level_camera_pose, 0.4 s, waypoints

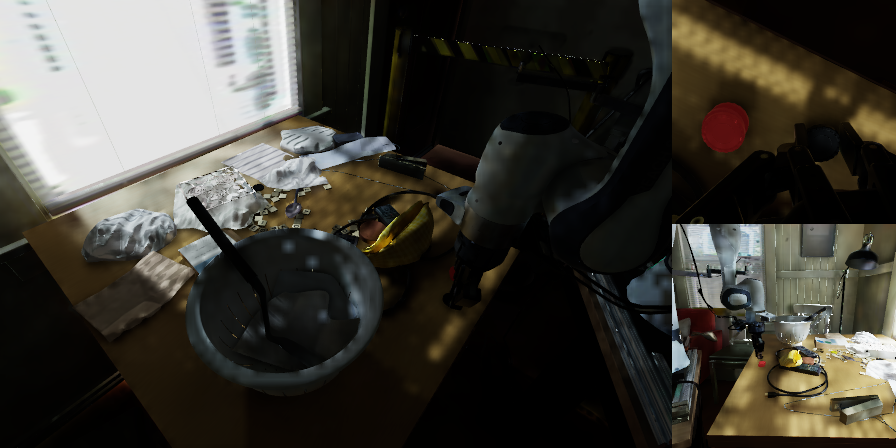R 232 507 381, -2 100 1, -24 0 -97, 29. Camera 530, 1 65 76, 100 -1 0
R558627345498600501476500403029

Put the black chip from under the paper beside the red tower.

R553628347496600501474500403000
